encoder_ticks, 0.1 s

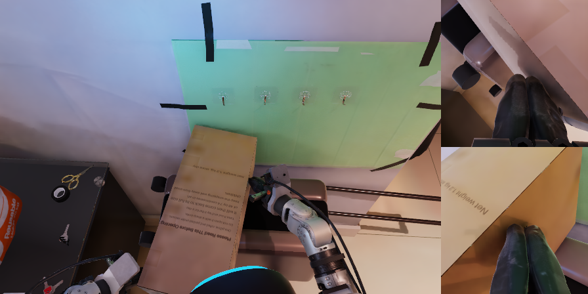R joints -9 -17 -3 -3 30 37 11, 369 -134 192, 86 34 -38, 22 -92 -33, 0. L joints 7 44 1 -10 0 15 -67, 228 177 172, 32 -60 -73, -92 -38 -9, 0. Camera 3 4 946, 55 -9 -83, -26 -96 -6
1941,1853,2018,2013,2395,2474,2173,0,2126,2549,2061,1934,2050,2219,1281,0

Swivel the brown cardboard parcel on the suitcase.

1781,1841,2044,2140,2404,2586,2175,0,2285,2456,2147,1780,1996,2302,1370,0
